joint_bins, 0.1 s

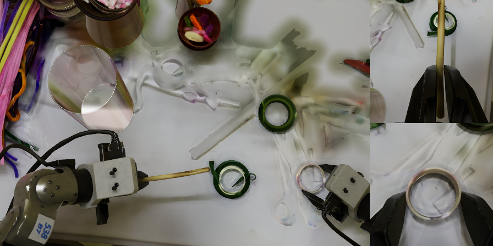R joints 0 -41 -4 23 9 -11 63, 203 -241 13, 41 59 -69, 82 -57 0, 51. L joints -14 53 -8 -43 -16 52 -58, 193 66 124, 12 -74 -66, -99 -17 2, 7. Camera 166 15 864, 16 -2 -99, 2 -100 2

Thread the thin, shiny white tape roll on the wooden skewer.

130 126 127 121 130 134 129 33 128 128 128 128 128 128 128 0
